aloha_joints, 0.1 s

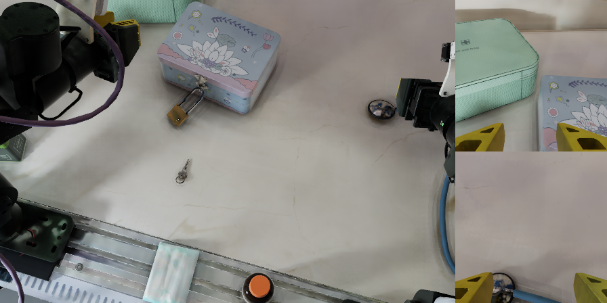R joints 3 78 28 16 -10 -5, 368 -262 97, 80 21 -56, 24 -97 -1, 53. L joints -27 48 17 12 -14 -10, 296 202 171, 93 -19 -32, -17 -98 9, 33. Camera -92 -70 701, 40 11 -91, 28 -96 0
[-0.471, 0.841, 0.292, 0.215, -0.248, -0.169, 0.36, 0.045, 1.368, 0.491, 0.284, -0.169, -0.090, 0.57]

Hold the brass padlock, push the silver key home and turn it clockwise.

[-0.722, 0.782, 0.315, -0.043, -0.542, -0.328, 0.34, 0.093, 1.296, 0.590, 0.026, -0.203, -0.218, 0.56]
